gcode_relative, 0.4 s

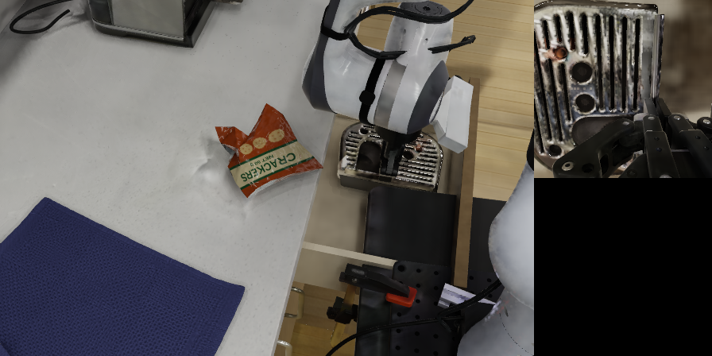R 363 166 86, 2 1 -100, -100 7 -2, 6. Camera -391 252 968, 62 10 -77, 16 -99 0

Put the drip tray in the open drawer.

G91 G1 X0.7 Y-0.4 Z-0.3 A-0.2 B0.2 C-0.2 S0.0
